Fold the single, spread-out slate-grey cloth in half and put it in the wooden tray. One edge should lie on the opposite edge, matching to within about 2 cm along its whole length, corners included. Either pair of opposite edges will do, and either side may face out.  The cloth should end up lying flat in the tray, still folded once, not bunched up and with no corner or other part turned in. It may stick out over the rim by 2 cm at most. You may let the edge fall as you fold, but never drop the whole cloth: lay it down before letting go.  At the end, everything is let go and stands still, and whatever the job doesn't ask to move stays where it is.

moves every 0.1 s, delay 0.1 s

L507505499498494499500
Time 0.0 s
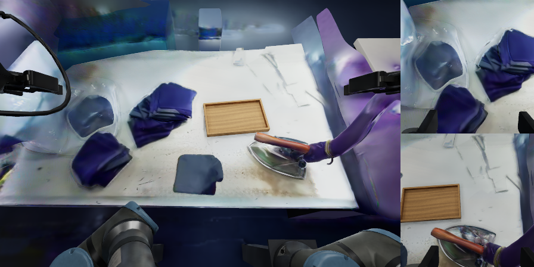C560 R592585324498587550600501501088 L409586325500587549600499502087

L515511498497488497500
L534525496495482495500
L547535494495480495500
L561544493494477494500
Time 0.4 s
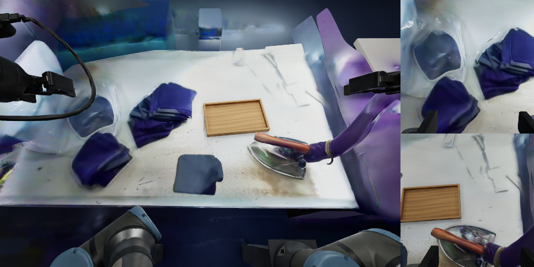C560 R592585324498587550600501501088 L417592324496590544598495518087

L563547492493475494500
L565550492492473493495
L564551492492472493495
L562553493492471493489
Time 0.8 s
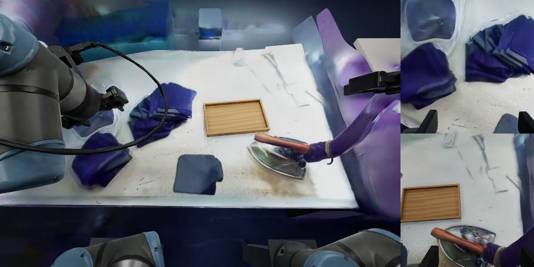C560 R592585324498587550600501501088 L440610322491594534587491549085

L561555493492471492494
L559557492492470492487
L557558492492470492492
L555560493492471493485
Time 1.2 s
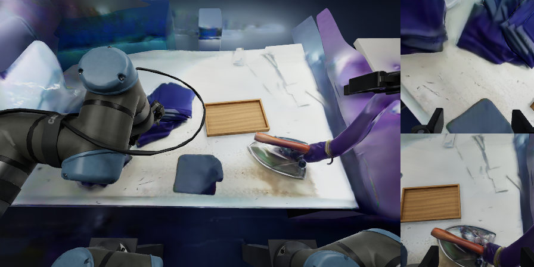C560 R592585324498587550600501501088 L463630319490597520561490579073

L553560493492472493491
L552561493493474493485
L550562493493475494493
L547560494494479494489
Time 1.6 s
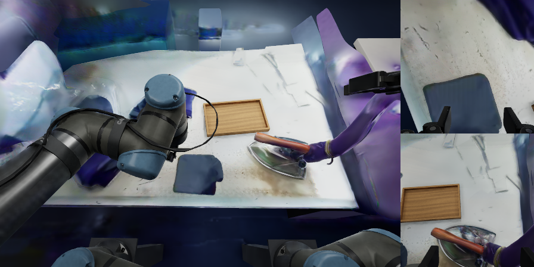C560 R592585324498587550600501501088 L482652317494600508529494596057

L545557494494480495500
L533542496496486496500
L523529497497490498500
L509513499499496499500
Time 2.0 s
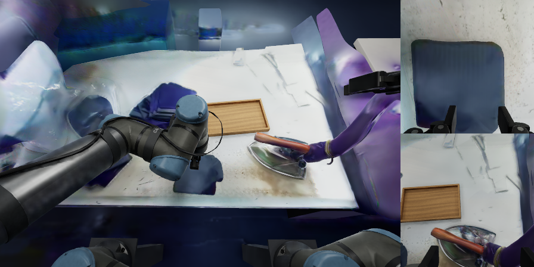C560 R592585324498587550600501501088 L497671316499600501506499600050

L504506499
hold
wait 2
L501505506500500500494
L502509513500500500494
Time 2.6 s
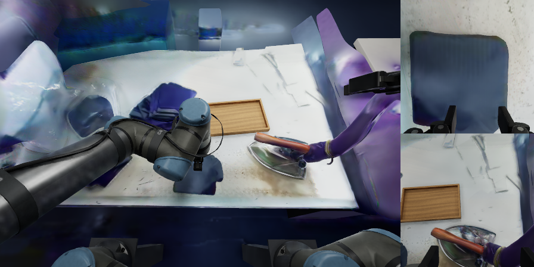C560 R592585324498587550600501501088 L498673315500600500504500600050

L503521526500500500485
L503529534500500500491
L503533530500500500486
L502530520500500500494
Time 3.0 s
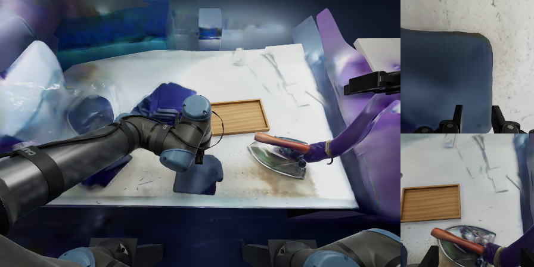C560 R592585324498587550600501501088 L499681324500600500504500600035

L501523509500500500495
L500518504
L500509501500500500470
L500505500500500500470
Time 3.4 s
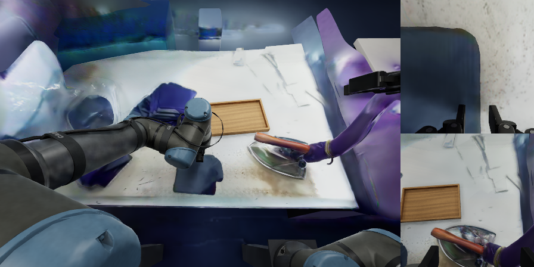C560 R592585324498587550600501501088 L500689328500600500504500600029

L500501500500500500471
L500500500500500500486
L499500500500500500492
L500500500500500500492
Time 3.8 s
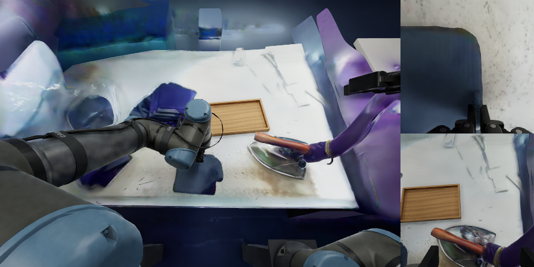C560 R592585324498587550600501501088 L500690328500600500504500600008

L500500500500500500492
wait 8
L501494501
L502488503
L505472508500497500492
L508460511500495500492
L514449518500494500492
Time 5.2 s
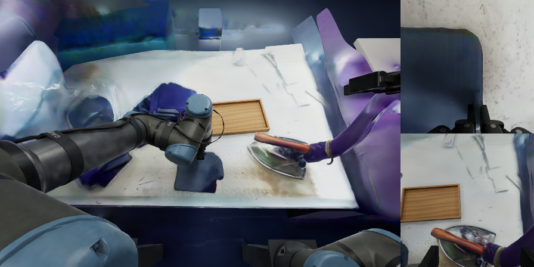C560 R592585324498587550600501501088 L501684330500600500502500600008

L518447522500494500492
L523450531500494500492
L526454535500493500492
L531466542500494500492
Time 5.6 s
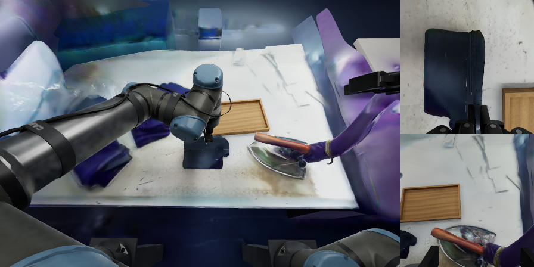C560 R592585324498587550600501501088 L507665339500600500494500600008

L534474544500493500492
L538486547500494500492
L539492546499494500492
L538504546499496500492
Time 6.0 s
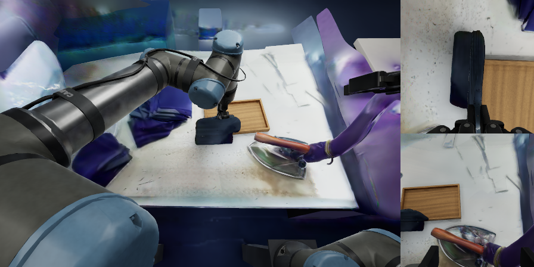C560 R592585324498587550600501501088 L520655356500600500486500599008

L536509546
L528521544
L521528543
L510534541
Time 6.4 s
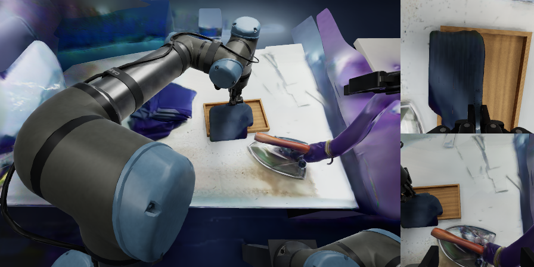C560 R592585324498587550600501501088 L532659373500600500483500599008

L503533543
L497527543
L495521543
L495513533
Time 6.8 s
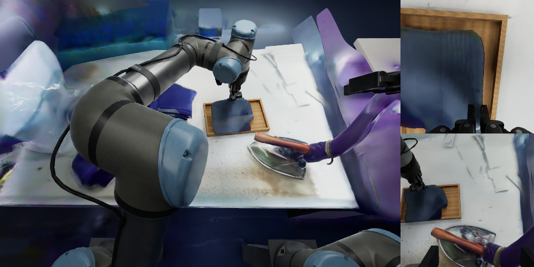C560 R592585324498587550600501501088 L534670388500600500483500599008

L496510523
L498505510
L498503505
L498502500
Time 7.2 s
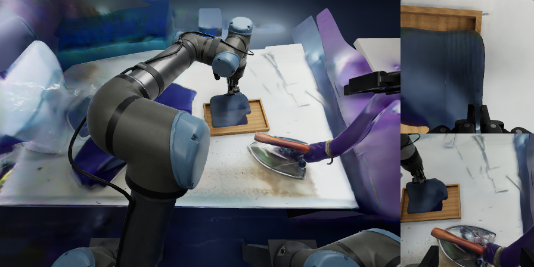C560 R592585324498587550600501501088 L533673396500600500483500599008

L498501500
L498501501
L498501501
hold
hold
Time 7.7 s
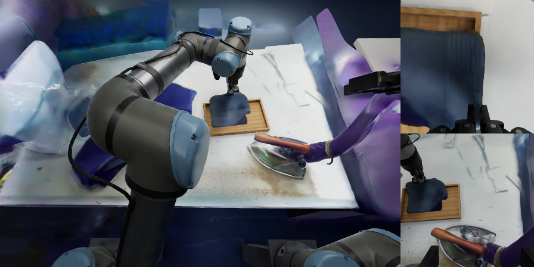C560 R592585324498587550600501501088 L533673396500600500483500599008

hold
L501500494
L501498489
L503495474500501500492
L505491464501502500492
L507496454501503500492
